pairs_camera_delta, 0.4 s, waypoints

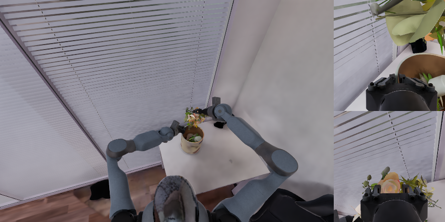R 221 8 1138, -35 2 94, 94 8 34, 53. L 158 143 1290, 54 -4 84, 75 47 -46, 10. Camera 1240, -3 -67 -74

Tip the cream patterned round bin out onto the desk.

R: position x=-4 y=-15 z=+11 rotation rx=+0.2 ry=-5.7 rz=-10.2 grip=-39 | L: position x=+17 y=+51 z=-53 rotation rx=+0.9 ry=+17.5 rz=+19.2 grip=-10
